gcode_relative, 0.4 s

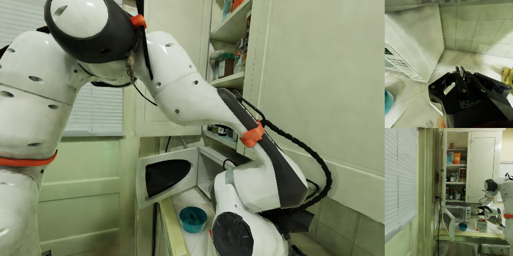R 552 -327 135, 86 -7 -51, -12 -99 -7, 11. Camera 53 -404 503, 71 69 -13, 70 -71 7

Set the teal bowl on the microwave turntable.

G91 G1 X-4.4 Y0.3 Z4.7 A0.0 B0.0 C0.0 S10.8
